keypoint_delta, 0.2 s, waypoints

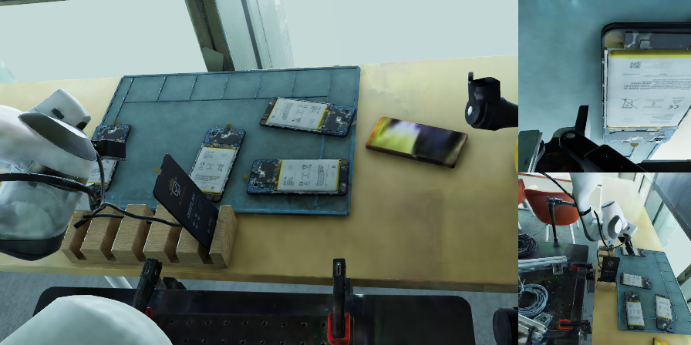R -428 696 680, 7 81 58, -99 0 11, 88. Camera 714, -14 75 64, 98 19 0

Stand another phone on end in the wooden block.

R497500508502493506502493508
